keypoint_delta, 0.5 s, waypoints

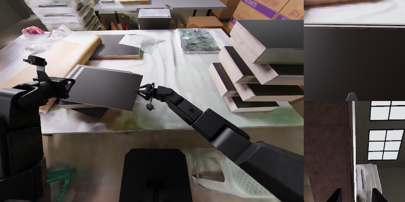R -82 427 326, -98 -1 19, 1 -100 1, 26. L -342 303 282, 14 50 86, 99 1 -17, 0. Base. Camera 564, -1 86 52, 100 1 0

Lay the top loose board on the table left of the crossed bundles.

R501494499501475501501528501 L500500500505500499496500501 B500500500
